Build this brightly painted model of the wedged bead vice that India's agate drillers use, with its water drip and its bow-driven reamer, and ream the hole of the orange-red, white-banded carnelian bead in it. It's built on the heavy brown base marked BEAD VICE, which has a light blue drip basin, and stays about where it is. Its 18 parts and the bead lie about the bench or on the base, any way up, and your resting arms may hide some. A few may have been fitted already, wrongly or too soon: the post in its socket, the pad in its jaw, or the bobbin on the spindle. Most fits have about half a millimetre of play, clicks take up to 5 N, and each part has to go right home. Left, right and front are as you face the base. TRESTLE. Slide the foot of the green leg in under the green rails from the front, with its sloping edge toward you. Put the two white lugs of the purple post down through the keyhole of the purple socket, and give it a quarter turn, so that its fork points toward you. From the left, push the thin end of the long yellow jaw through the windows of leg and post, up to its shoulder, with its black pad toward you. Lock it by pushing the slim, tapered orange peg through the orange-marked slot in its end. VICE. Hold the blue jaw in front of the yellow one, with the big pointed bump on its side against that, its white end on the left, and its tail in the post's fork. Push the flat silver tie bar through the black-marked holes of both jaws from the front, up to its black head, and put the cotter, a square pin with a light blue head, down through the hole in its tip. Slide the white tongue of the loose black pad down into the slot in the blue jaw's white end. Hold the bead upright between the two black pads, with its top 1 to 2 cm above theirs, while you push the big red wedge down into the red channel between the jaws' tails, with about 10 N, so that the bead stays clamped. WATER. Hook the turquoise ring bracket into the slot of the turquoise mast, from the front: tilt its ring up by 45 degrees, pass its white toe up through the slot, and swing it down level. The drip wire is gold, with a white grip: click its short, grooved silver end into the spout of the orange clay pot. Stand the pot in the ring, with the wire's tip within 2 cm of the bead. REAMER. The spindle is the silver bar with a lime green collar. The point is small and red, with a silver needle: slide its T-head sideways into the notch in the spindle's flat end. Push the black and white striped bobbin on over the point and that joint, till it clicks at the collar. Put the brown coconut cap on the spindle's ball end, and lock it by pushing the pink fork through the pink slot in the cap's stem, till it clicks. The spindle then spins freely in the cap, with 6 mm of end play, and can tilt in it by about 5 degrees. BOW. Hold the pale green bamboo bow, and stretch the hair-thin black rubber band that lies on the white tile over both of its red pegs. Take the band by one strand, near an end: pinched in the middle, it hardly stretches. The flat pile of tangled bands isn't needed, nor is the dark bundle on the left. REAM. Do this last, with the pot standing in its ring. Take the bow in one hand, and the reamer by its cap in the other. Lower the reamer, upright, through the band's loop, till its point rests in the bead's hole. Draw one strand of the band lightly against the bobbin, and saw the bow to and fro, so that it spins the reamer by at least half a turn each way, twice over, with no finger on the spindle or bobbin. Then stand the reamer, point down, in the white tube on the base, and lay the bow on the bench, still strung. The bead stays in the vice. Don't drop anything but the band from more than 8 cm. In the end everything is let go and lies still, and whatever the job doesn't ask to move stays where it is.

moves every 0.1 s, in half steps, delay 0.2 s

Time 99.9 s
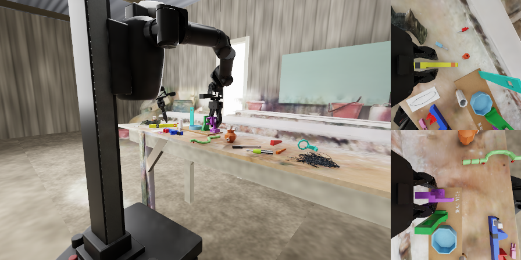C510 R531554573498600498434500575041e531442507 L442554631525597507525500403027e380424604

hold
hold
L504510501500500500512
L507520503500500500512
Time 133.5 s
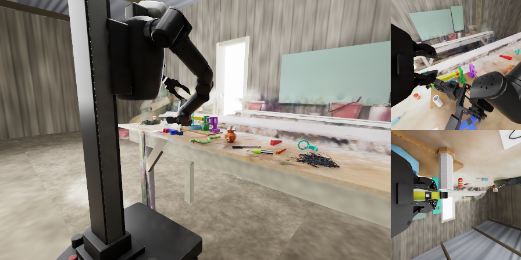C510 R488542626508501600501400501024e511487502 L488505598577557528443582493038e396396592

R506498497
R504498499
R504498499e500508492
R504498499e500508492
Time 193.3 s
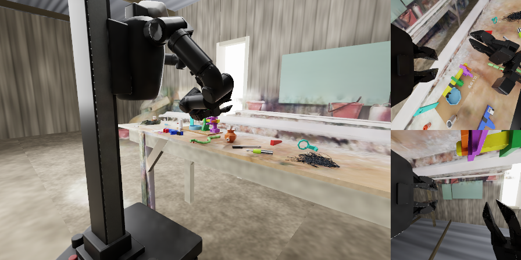C510 R554512555579480558487402484027e520496452 L527504593546589506414542530026e412437600

R406512607506482552500e467522563
R383502615504476556500e464520570
R361488616505472558500e460518571
R348472610506468556500e459514573
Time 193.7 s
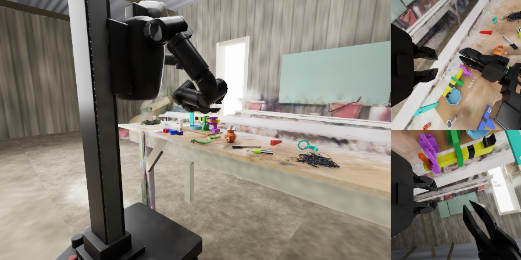C510 R537518574574507567524404484027e514500462 L527504593546589506414542530026e412437600

R340460599504466552500e458508569
R340446583505464546500e460504567
R350436567505466540500e464500558
R373440548504470532500e468498549
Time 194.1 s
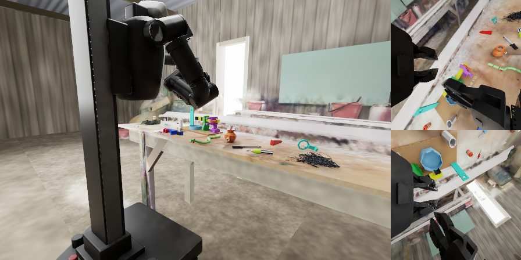C510 R505514596548532582562422494027e506502476 L527504593546589506414542530026e412437600

R402448533504478524500e476498535
R446466516503488514500e486498521
R481486506501496504500e495498507
R500494502
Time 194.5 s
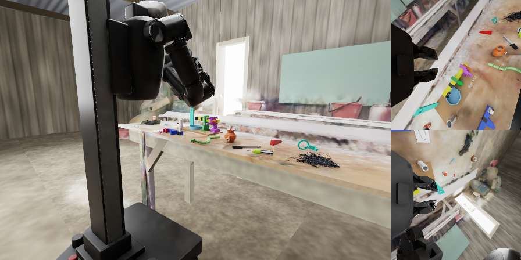C510 R481504605523538590577437506027e500502485 L527504593546589506414542530026e412437600

hold
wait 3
R494516499496496503500e507498497
R475558495483484505500e519494494
R460610483465472509500e533488494
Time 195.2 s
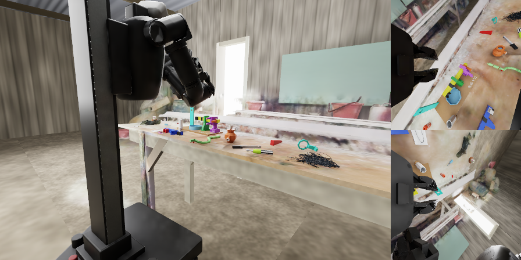C510 R479504605521538590578438508027e500502486 L527504593546589506414542530026e412437600

R450648461450466515500e544482494
R453662432441464521500e552476494
R463650409440466526500e555472492
R475626397442472527500e551472490
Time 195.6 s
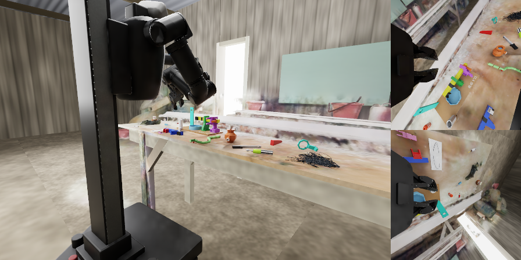C510 R468528599497564577578454542027e507499485 L527504593546589506414542530026e412437600

R485590399448478526500e543474492
R490556416459484522500e535478493
R499528449476492515500e522484496
R503510481491498506500e510494498
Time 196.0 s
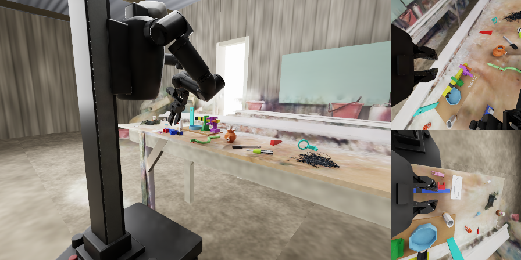C510 R461552577469585542572493569027e516494483 L527504593546589506414542530026e412437600

R504502497
hold
hold
hold
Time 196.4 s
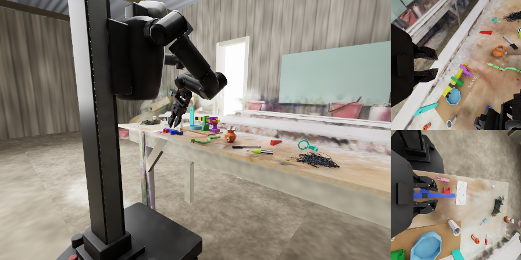C510 R461555573464587535571501570027e518493483 L527504593546589506414542530026e412437600

R498504502500500500512
R497510505500500500512
R493512505500500500510
R494510503
R494510503
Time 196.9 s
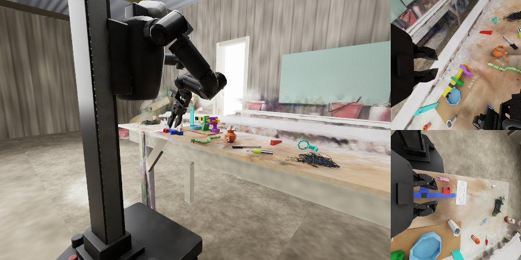C510 R460556574464587535571501570037e518493483 L527504593546589506414542530026e412437600

R496510503
R494510503
R494510503
R494508501e505494505
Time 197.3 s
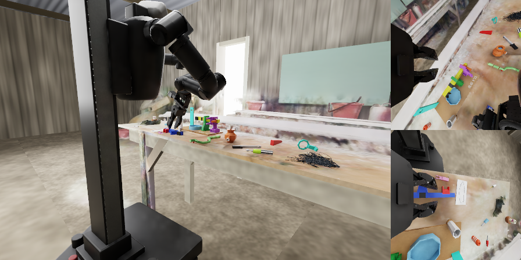C510 R460557575464587535571501570040e517493484 L527504593546589506414542530026e412437600

R496508501e507492505
R501506504
R500508502
R496508503
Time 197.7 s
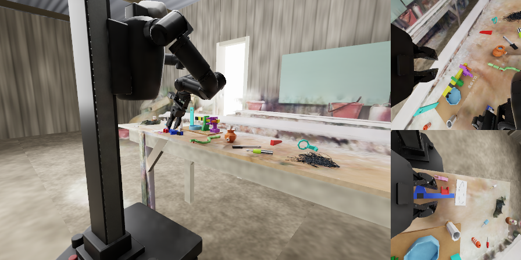C510 R459559575464587535571501570040e517493484 L527504593546589506414542530026e412437600

R496508503
R494508503
R494508503
R496506501
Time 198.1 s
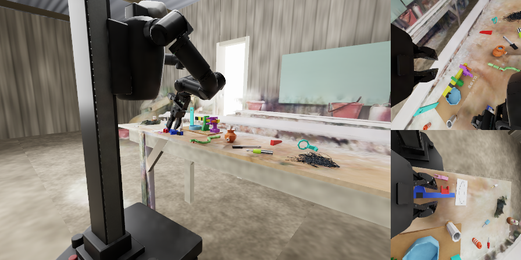C510 R459560576464587535571501570040e517493485 L527504593546589506414542530026e412437600

hold
hold
hold
R498502500500500500467
R498500500500500500467
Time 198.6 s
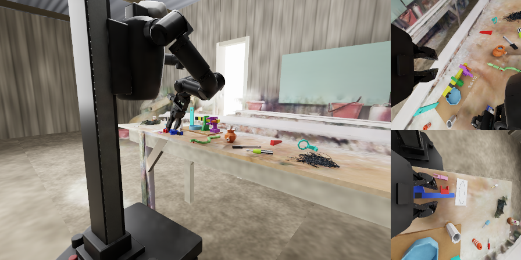C510 R458561576464587535571501570040e517493485 L527504593546589506414542530026e412437600

R500500500500500500475
R500500500500500500490
R500500500500500500490
R500500500500500500490
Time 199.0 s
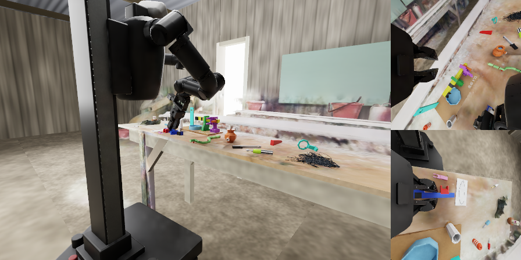C510 R458561576464587535571501570018e517493485 L527504593546589506414542530026e412437600

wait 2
R500488500
R500476500
R499466504
R499476506
R499476504
R500472502
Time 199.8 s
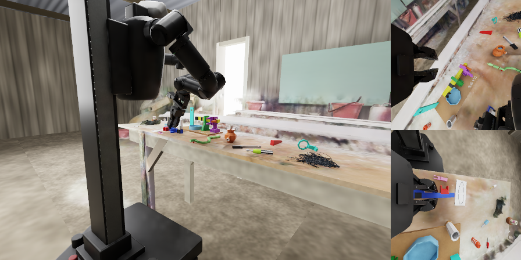C510 R458558575465587535571501570018e517492486 L527504593546589506414542530026e412437600

R501464506
R501476506e512484510
R499490504e511486506
R505498503
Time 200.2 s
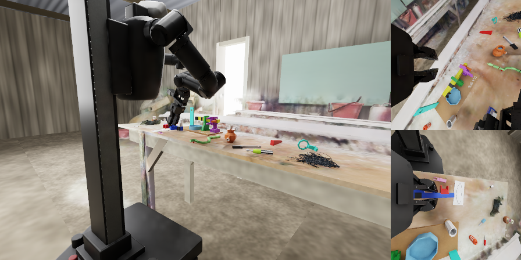C510 R458553575464587535571501570018e518491487 L527504593546589506414542530026e412437600

hold
hold
hold
hold
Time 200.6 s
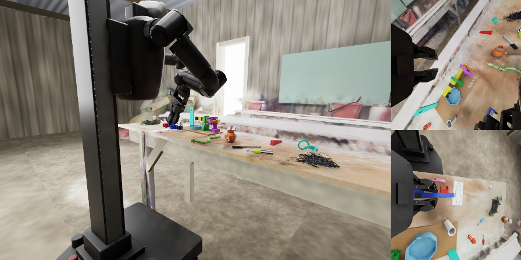C510 R458552576464587535571501570018e519490488 L527504593546589506414542530026e412437600

hold
L500500500500500500520
L500500500500500500520
L500500500500500500515
L500500500500500500505
hold
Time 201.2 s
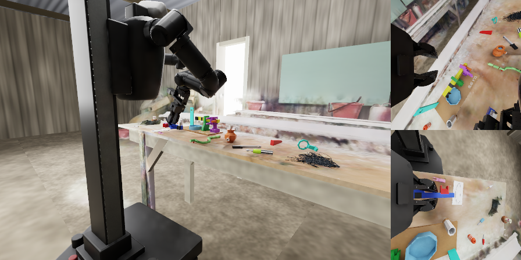C510 R458552576464587535571501570018e519490488 L527504593546589506414542530042e412437600

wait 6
L500502500498500498500e498502500
L499504496493498497500e494506503
L492508491486494499500e489510504
L491508485477490498500e485516505
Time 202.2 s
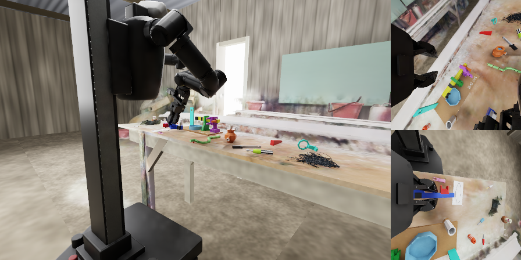C510 R458552576464587535571501570018e519490488 L527504592547588505415543529045e411437600

L491508483471486495500e479520508
L488508482464482494500e471524509
L484508481458478496500e467528508
L483506483455476496500e463532509
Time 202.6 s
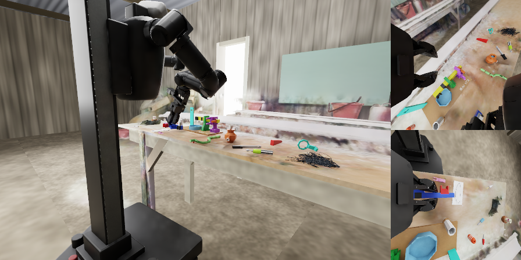C510 R458552576464587535571501570018e519490488 L525506588548587493414549514045e408440601

L481506487450474495500e459534508
L480502492448468495500e452534507
L475502499447466498500e448536506
L472500501447464498500e445536502
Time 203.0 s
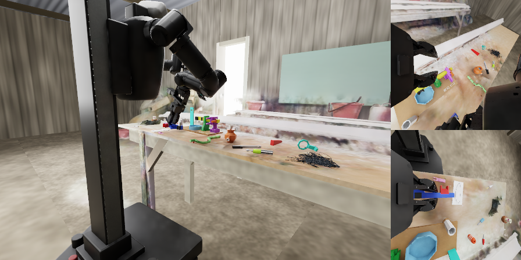C510 R458552576464587535571501570018e519490488 L522507584554580473416550481045e400446603

L470502512445460500500e441534501
L466502514443460502500e441532499
L462502523446460504500e438530495
L456504528446460506500e436528494
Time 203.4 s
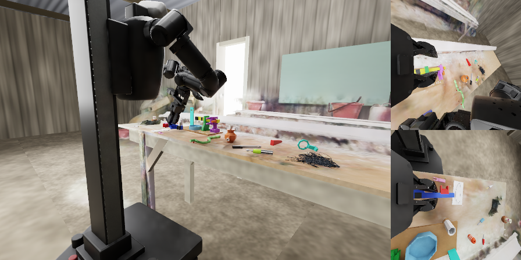C510 R458552576464587535571501570018e519490488 L516507583563565458427534441045e389453603

L453508529447460508500e435524490
L449512530449460510500e435520488
L445512531451460511500e434516486
L442512527452462513500e436512485
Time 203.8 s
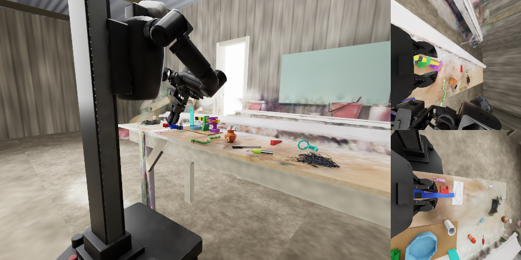C510 R458552576464587535571501570018e519490488 L508508588573550454447501415045e377459602

L441512523454466513500e440508483
L439514522456468514500e442504482
L438514518460470516500e444500482
L441510513462474515500e448496483
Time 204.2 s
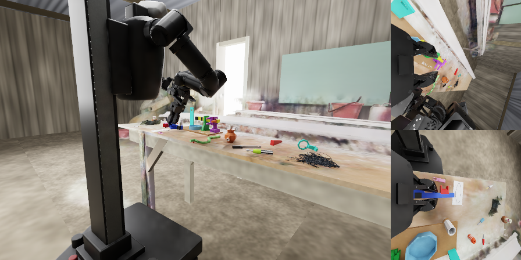C510 R458552576464587535571501570018e519490488 L496510592581542458472464411045e365461599

L444506506464478513500e454492484
L448504506468480514500e456490484
L450504503472482513500e461490485
L457500500476486511500e465490486
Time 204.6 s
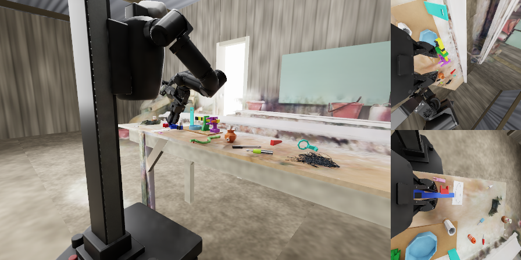C510 R458552576464587535571501570018e519490488 L485511593584538461492438422045e355460595

L461502499479488510500e471490487
L469498498481490510500e476490490
L473498499485492507500e480490492
L482498499491494504500e485492495
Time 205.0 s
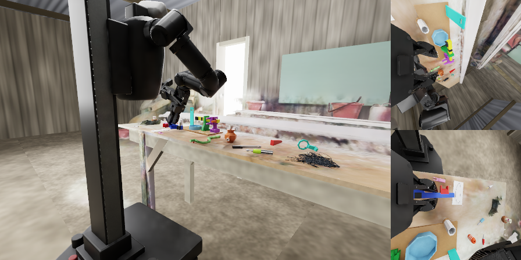C510 R458552576464587535571501570018e519490488 L477511592585538462504425434045e348458593

L488502500496496503500e491496496
L496500501e498498498
hold
hold
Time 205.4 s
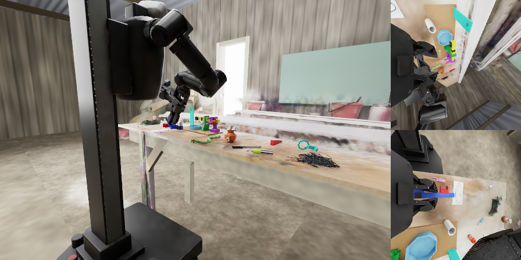C510 R458552576464587535571501570018e519490488 L474510591585538463508421439045e346457592

L499500504
L499500504
hold
hold
hold
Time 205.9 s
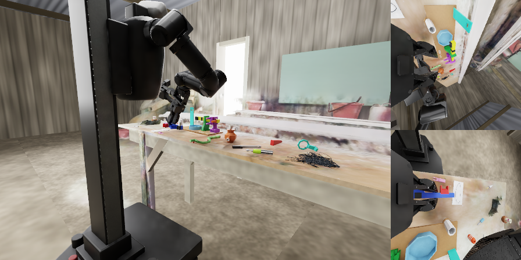C510 R458552576464587535571501570018e520489488 L474510592585538463509421439045e345457591

hold
R504494499505484495490
R508486499508468490490
R516484499510464486490
R514484499510464486490
R513484495508464486490
R514484497508464486490
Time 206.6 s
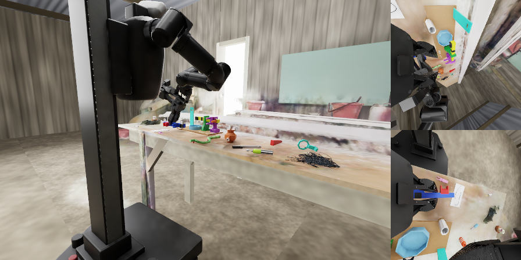C510 R459549576462587533555493583018e526481490 L474510592585538463509421439045e345457591

R514484499510464486490
R514484497510464486490
R515486495508464486490
R514486497508464486490
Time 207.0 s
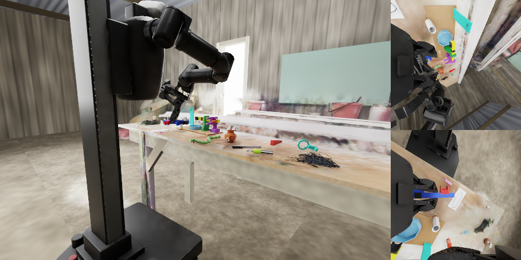C510 R461545576462588528530483594018e532470492 L474510592585538463509421439045e345457591

R516486499508464486490
R516484499508464486490
R516486499510466486490
R516486499510466488490
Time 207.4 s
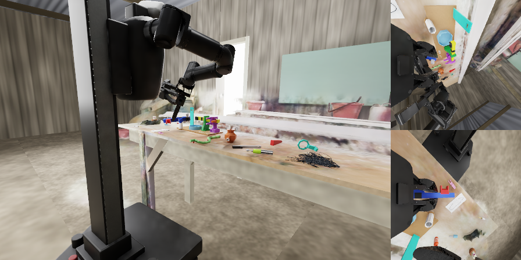C510 R462542575462590523502475597018e536462494 L474510592585538463509421439045e345457591

R516486497508464488490
R518484501508466486490
R514484501508466486490
R512484500508464488490
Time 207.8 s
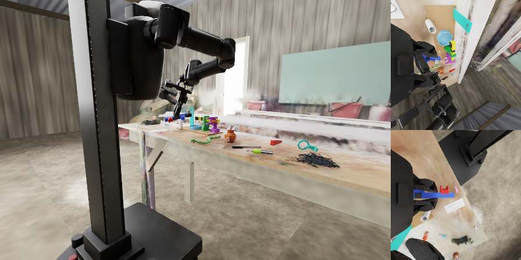C510 R465538575464591520474470592018e537455495 L474510592585538463509421439045e345457591

R512484500510464488490
R514484501510466486490
R513484502508466486490
R513484502508466488490
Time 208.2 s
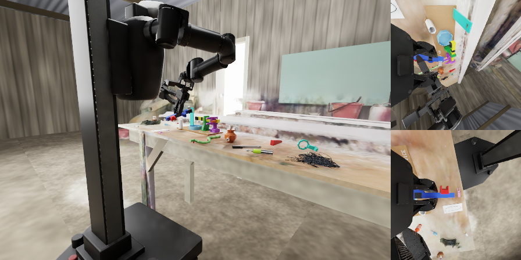C510 R467535574467593517449467579018e538450497 L474510592585538463509421439045e345457591

R513484502510466488490
R514484501510464488490
R513484502508464488490
R513482504508466486490
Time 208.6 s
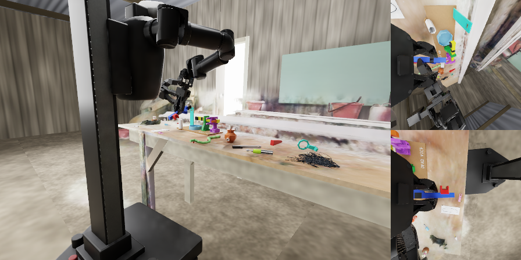C510 R469531574471594515427468560018e537445499 L474510592585538463509421439045e345457591

R511482502510466488490
R511482504510464488490
R513484504510466488490
R511482504510466488490
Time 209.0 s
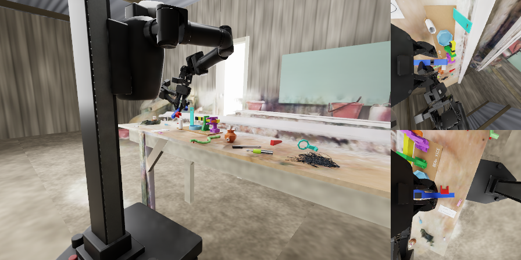C510 R471528574475596514411472537018e536440502 L474510592585538463509421439045e345457591

R507488503505480493490
R501494504
hold
hold
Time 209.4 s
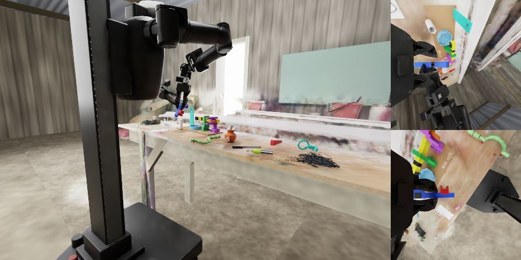C510 R473525574479597514405476519018e534437504 L474510592585538463509421439045e346457591

hold
L509504494
L519508490
L521508484
L518508486
L515506491
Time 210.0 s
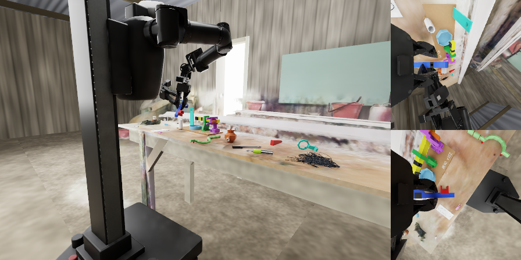C510 R473525574479597514405476519018e534437504 L476511591585538464509421439045e347458592

L509504492
L507504495
L509506494
L513506492
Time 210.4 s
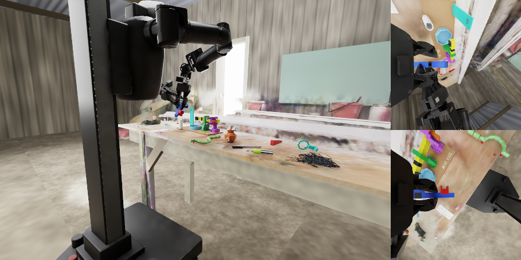C510 R473525574478597514405476519018e534437504 L478512590585538463509421439045e348460592

L511506494
L509506494
L506504497
L504502497
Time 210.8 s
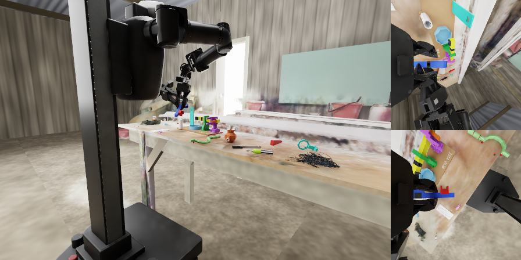C510 R473525574478597514405476519018e534437504 L480513589585538463509421439045e350461592

hold
hold
L500500498500502500465
L500500498500502500465
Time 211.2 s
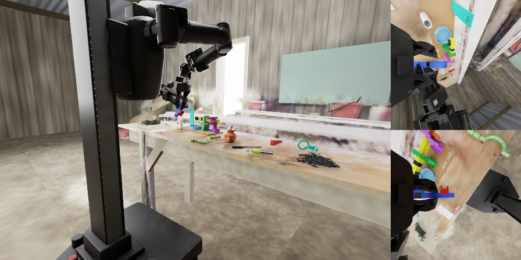C510 R473525574478597514405476518018e534437504 L481513589585538463509421439045e350461593

L500500498500500500473
L500502498500500500487
L500500498500500500487
L500500498500500500487
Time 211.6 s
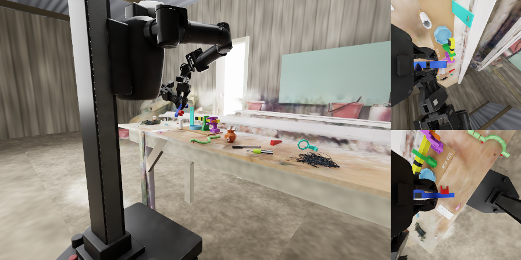C510 R473525574479597514405476518018e534437504 L481513589585538463509421439024e350461593

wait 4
R500500502500500500521
R500500502500500500521
R500500500500500500518
R502502500500500500507
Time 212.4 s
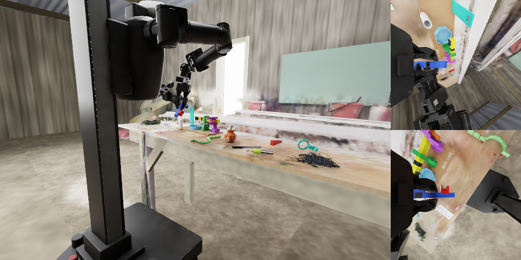C510 R473525574478597514405476518025e534437504 L481513588585538463509421439024e350461592

hold
hold
hold
hold
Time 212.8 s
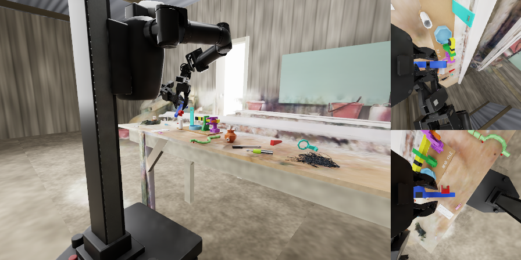C510 R473525574478597514405476518037e534436504 L481513588585538463509421439024e350461592

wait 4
R502488498
R505476495
R507468497
R506468499
R506468499
R506468497
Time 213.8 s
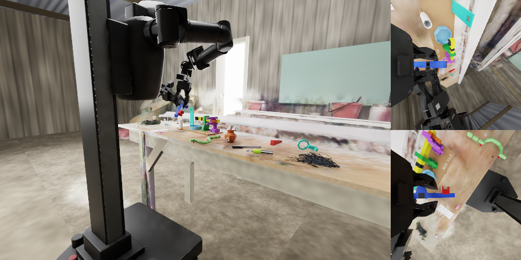C510 R474521573478597514405476519037e535434503 L481513588585538463509421439024e350461592

R506468497
R504474499
R502486502
R500494500
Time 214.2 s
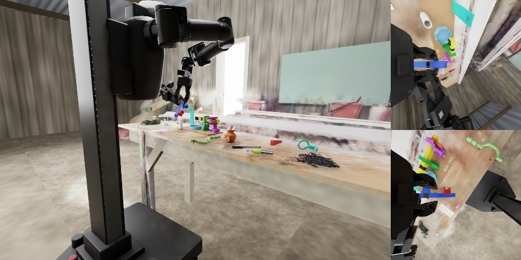C510 R475516573478597514405476519037e536432502 L481513588585538463509421439024e350461592

hold
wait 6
R505518481497492493500e497500505
R519568427486472478500e492506512
R542622354472446460500e486512521
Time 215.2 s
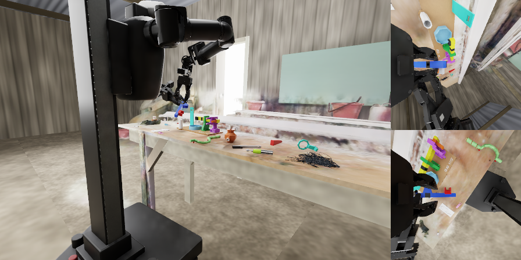C510 R475515572479597514404477518037e536431502 L481513588585538463509421439024e350461592

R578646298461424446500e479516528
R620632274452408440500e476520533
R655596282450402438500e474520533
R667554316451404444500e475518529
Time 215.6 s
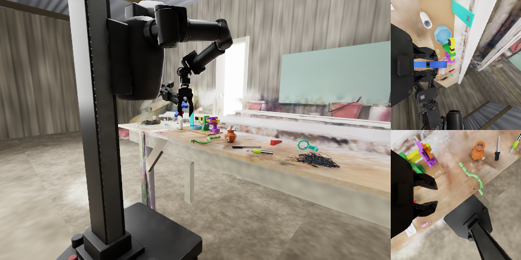C510 R489538541510599491403508476037e533433506 L481513588585538463509421439024e350461592

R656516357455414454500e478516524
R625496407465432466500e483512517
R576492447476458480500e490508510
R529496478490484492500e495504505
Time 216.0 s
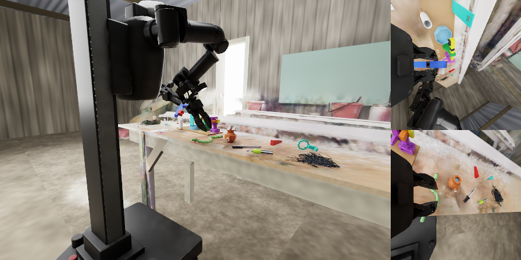C510 R521547508555582484446520418037e528436511 L481513588585538463509421439024e350461592

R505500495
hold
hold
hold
